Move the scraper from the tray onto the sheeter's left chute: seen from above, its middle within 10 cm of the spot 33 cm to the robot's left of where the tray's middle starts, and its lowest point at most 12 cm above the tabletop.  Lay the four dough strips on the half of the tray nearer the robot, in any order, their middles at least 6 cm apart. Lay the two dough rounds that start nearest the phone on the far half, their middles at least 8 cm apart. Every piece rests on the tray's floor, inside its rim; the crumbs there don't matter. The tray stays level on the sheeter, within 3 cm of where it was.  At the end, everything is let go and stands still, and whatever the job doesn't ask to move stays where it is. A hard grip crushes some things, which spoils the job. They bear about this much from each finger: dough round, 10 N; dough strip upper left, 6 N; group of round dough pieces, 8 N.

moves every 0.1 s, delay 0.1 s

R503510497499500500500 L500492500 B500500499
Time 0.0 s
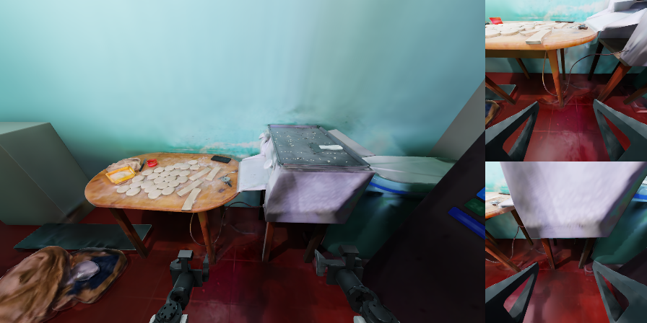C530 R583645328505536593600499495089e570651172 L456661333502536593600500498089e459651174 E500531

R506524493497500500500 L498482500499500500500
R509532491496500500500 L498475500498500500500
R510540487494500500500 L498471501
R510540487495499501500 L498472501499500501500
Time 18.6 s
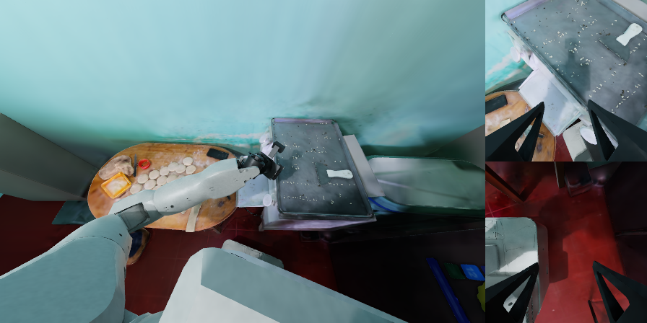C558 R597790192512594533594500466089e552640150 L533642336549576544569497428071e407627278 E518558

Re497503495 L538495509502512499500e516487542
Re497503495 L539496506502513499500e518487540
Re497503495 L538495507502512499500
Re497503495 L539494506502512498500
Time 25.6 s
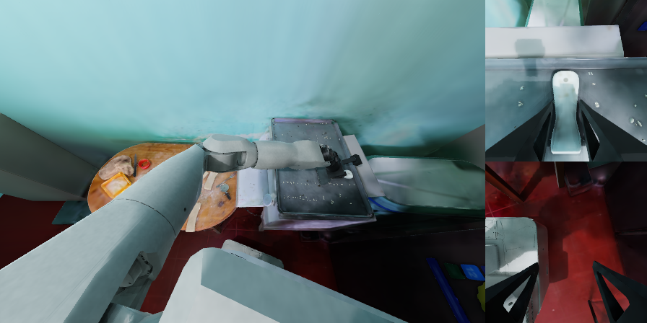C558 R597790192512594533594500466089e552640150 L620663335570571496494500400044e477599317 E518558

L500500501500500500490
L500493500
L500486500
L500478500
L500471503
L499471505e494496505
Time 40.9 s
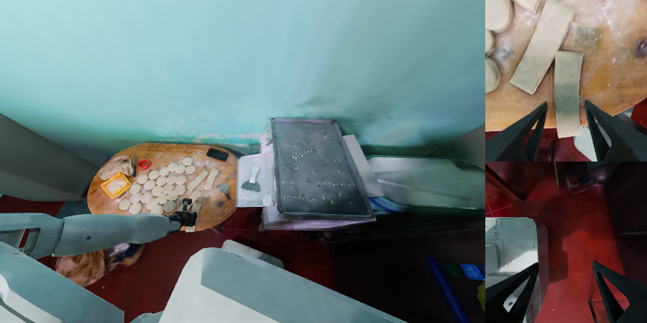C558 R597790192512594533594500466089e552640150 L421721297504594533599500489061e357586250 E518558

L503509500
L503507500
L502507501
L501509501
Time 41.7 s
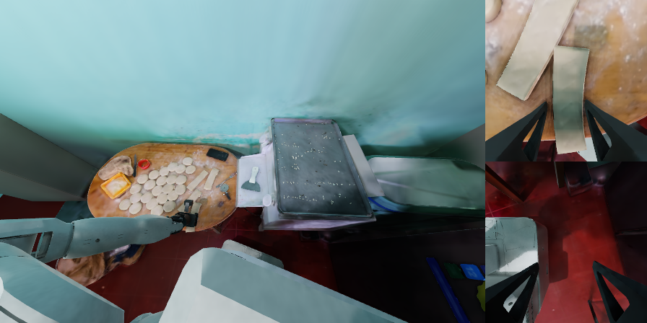C558 R597790192512594533594500466089e552640150 L421728297504594533599500489061e359591248 E518558

L502502500
L502502500
L502502500
L502502501
L502501501
L502502500
L502502500
L502501500
L502501501
L502501501
L502501501
L502502500
L502502500500500500481
L502501500500500500481
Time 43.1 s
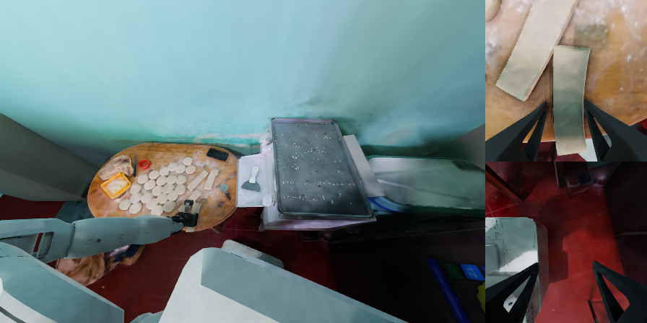C558 R597790192512594533594500466089e552640150 L421728297502594533599501489052e359592248 E518558

L504501500500500499490
L504501499
L504501499
L504501499
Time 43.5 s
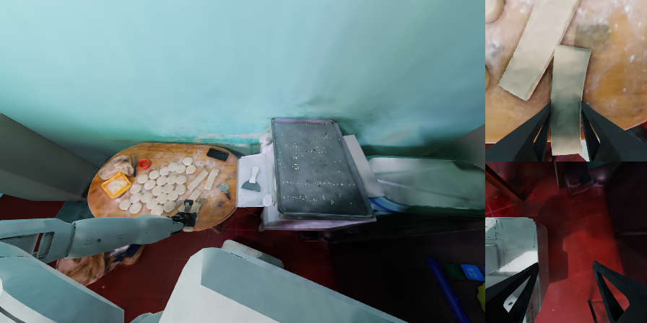C558 R597790192512594533594500466089e552640150 L421728297502594534599502489045e359591248 E518558

L503494499
L504487499
L501479500
L492475502
L489475505501500503500
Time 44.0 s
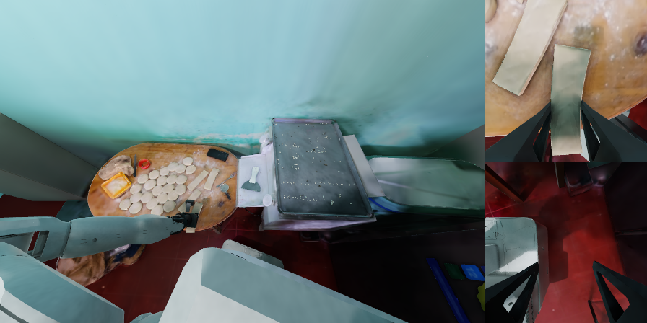C558 R597790192512594533594500466089e552640150 L425723296506594532599498489045e358588249 E518558

L491477504
L494487502
L494495502
L494499501
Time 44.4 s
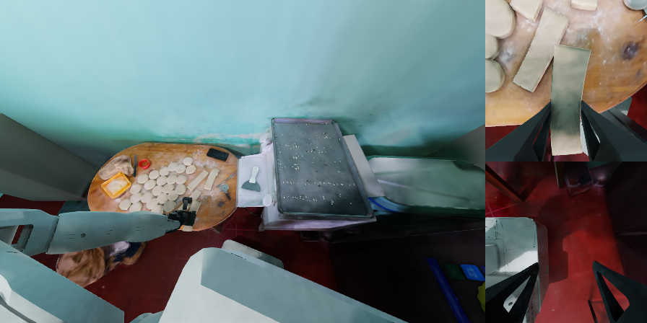C558 R597790192512594533594500466089e552640150 L424716296505594533599499488045e355582252 E518558

L494499501
L494499502
L494500503
L496500502
L497500502
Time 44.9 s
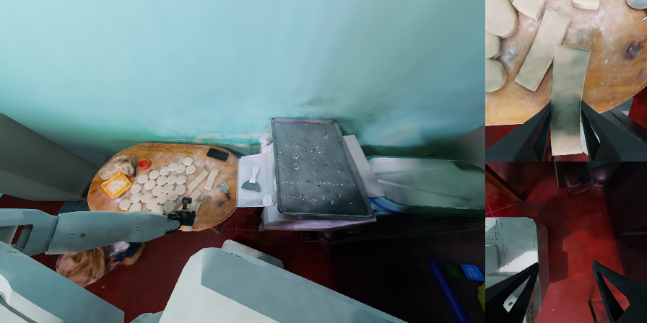C558 R597790192512594533594500466089e552640150 L423716297504594533599500488045e355582252 E518558

L498500501
hold
hold
hold
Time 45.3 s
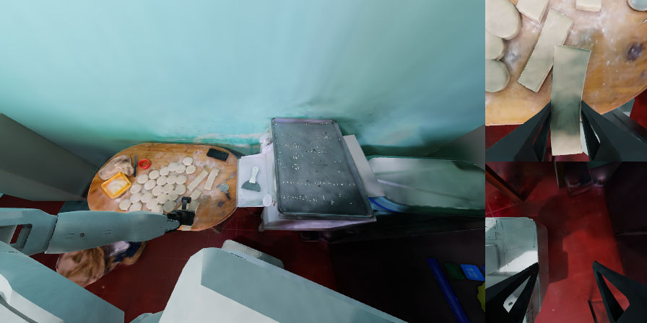C558 R597790192512594533594500466089e552640150 L422716297504594533599500488045e355581252 E518558

hold
L509494504
L517487508500502500500
L531476514500504499500
L538468522501505499500
L543463526501506499500
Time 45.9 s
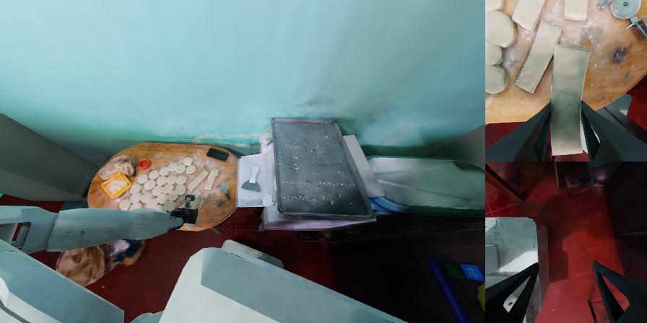C558 R597790192512594533594500466089e552640150 L431707301504594533599501485045e356581254 E518558

L543463525501506499500
L544464524501507499500
L546464523500507498500
L548464522500508498500
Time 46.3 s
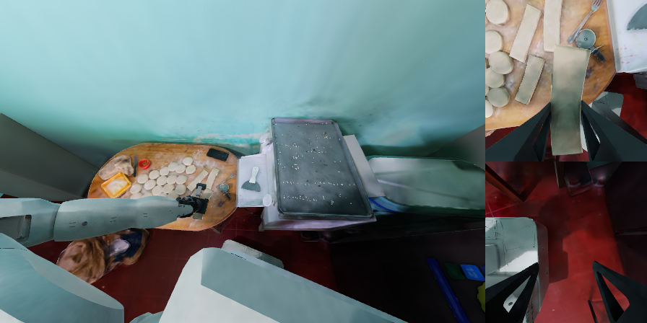C558 R597790192512594533594500466089e552640150 L447693309507595532597501476045e358584258 E518558

L547463524501508498500
L547463524501508498500
L547463524500509498500
L548462524501509498500
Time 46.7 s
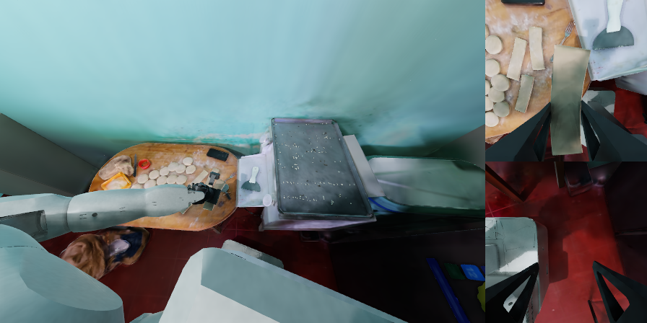C558 R597790192512594533594500466089e552640150 L464678317511595530594501465045e363592263 E518558

L548462525501509498500e524527522
L544466521501508498500
L539470519501508499500
L538469520501508500500e516466570
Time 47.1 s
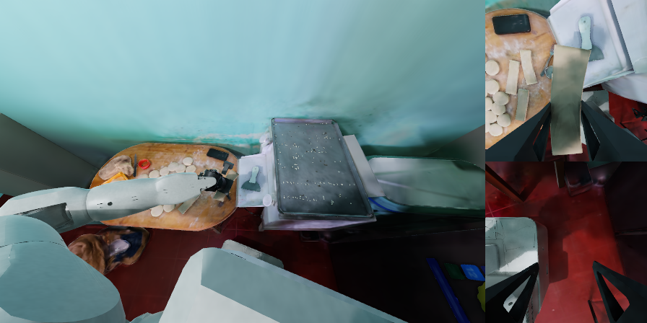C558 R597790192512594533594500466089e552640151 L478669323515594529590499457045e369597270 E518558

L542463525502509501500e521454584
Re499500497 L551459527502510501500e530444597
R502498503e499501495 L557456530502512501500e537440604
R502499502e499502495 L551461527502511501500e535442597
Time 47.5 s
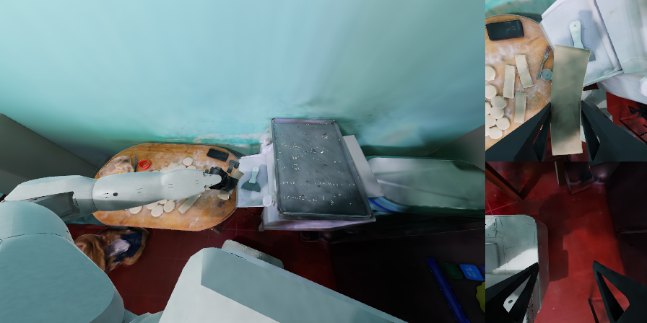C558 R596791191512594533594500466089e552640151 L484666323518594528588498453044e372594278 E518558

R502500500e498502495 L558459527502512502500e542440602
Re498502495 L552461527502511502500e540442595
Re497502494 L560458527503512502500e548440600
Re497501493 L554461526503511502500e544443592
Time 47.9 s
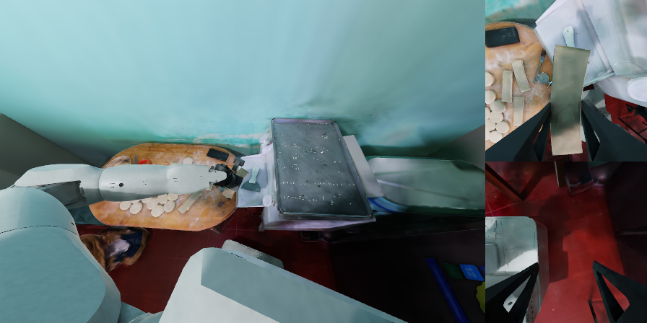C558 R597791192512594533594500466089e553640152 L489664324519594527587497450044e375591286 E518558

Re497501493 L562460524503513503500e553441596
Re497501493 L555463524503511503500e549443588
Re497501493 L562462523503513503500e557442591
Re497501493 L569463521504514503500e565443593
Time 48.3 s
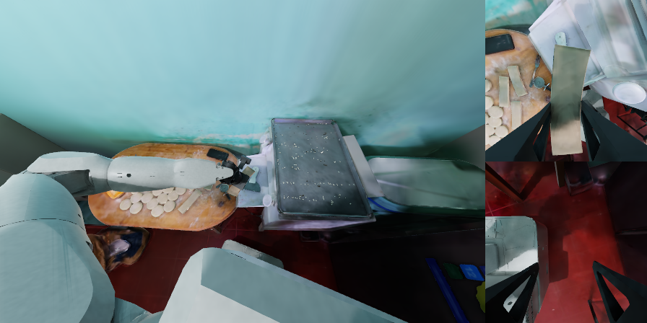C558 R597791192512594533594500466089e553640152 L497661325521594526584496447044e380588295 E518558

Re497501493 L562466520504513504500e560446584
Re497501493 L568466518504514504500e567447585
Re497501493 L574469515504515504500e574449584
Re496501493 L565472514504513504500e566453574
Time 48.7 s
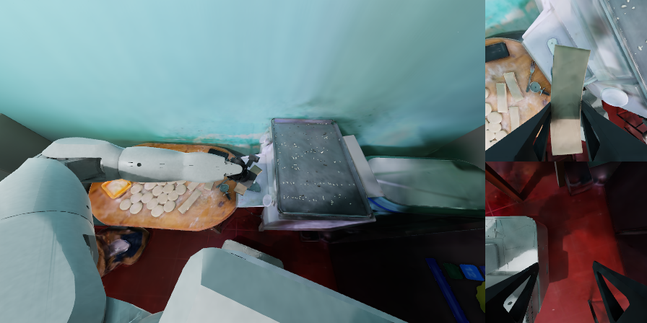C558 R597791192512594533594500466089e553640152 L505658326523594524581495442044e388584304 E518558

Re496501493 L570474511504514503500e571457572
Re497501493 L573477508504514503500e576461568
Re496501493 L577480505504514503500e579467562
Re496501493 L578482501504514502500e580474556
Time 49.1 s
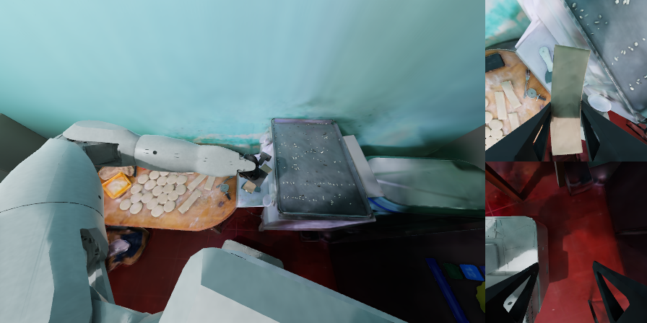C558 R597791192512594533594500466089e553640152 L518655326523595523577497436044e401579316 E518558

Re496501493 L577485498504514501500e578481547
Re496501493 L572488495503512501500e571488537
Re496501493 L565492493502511500500e564495527
Re497501493 L558495491501510500500e556501520
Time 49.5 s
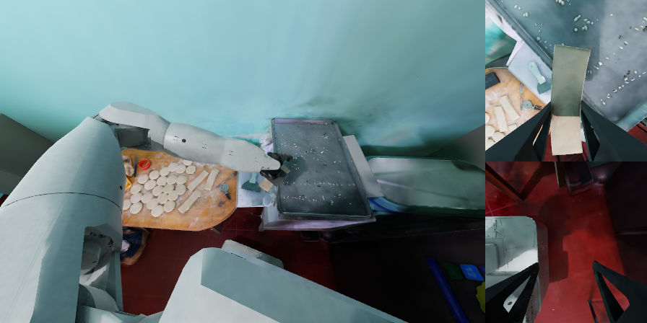C558 R597791192512594533594500466089e553640152 L539652326525594523569499427044e420576326 E518558

Re497501493 L550498489501509501500e548505513
Re497501493 L543499489500507500500
Re497501493 L539498491500506500500
Re496501493 L538499492500506500500
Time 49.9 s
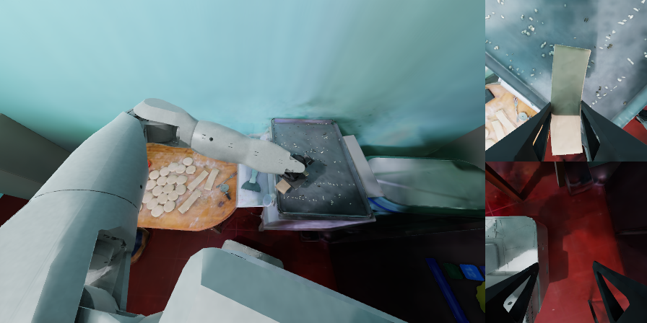C558 R597791192512594533594500466089e553640152 L554652322527594522562500422044e436577330 E518558

Re497501493 L539499491500506500500
Re497501493 L540498490500506500500e536513500
Re497501493 L540498490500506500500e535515498
Re496501493 L538501489499505500500
